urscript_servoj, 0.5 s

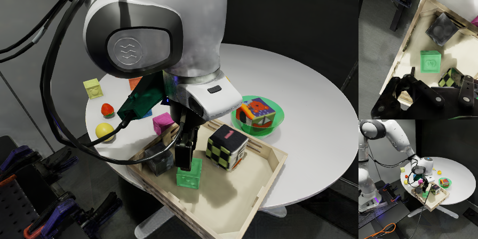R joints -19 18 -11 -135 6 152 29, 440 -260 103, -1 0 -100, 89 45 0, 80. Camera 210 -436 461, 56 50 -66, 64 -77 -2
servoj([-0.3353, 0.3130, -0.1885, -2.3563, 0.1070, 2.6597, 0.4986])
rq_move(25)

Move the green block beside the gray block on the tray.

servoj([-0.3454, 0.4096, -0.1701, -2.3419, 0.1509, 2.7398, 0.4498])
rq_move(23)
